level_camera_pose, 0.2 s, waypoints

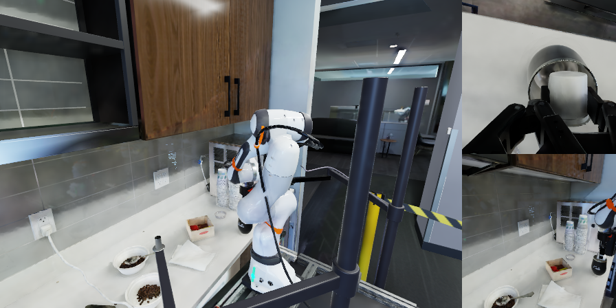R 85 637 1137, 1 100 0, -39 0 -92, 37. Camera 771, 0 25 97, 100 0 0
R521659534501600500461500408037

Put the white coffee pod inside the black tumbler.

R521664535500600500461500408000
